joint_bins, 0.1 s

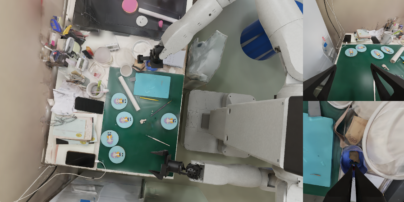R joints -60 -63 95 102 -117 -41 -42, 495 -305 32, 13 3 -99, 17 -99 -1, 6. L joints -31 3 2 -127 4 25 0, 452 232 152, 95 -2 -32, -2 -100 1, 89. Camera 483 -13 1214, 0 -6 -100, -99 -11 0

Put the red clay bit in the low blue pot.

132 128 123 128 129 127 127 7 128 128 128 128 128 128 128 253
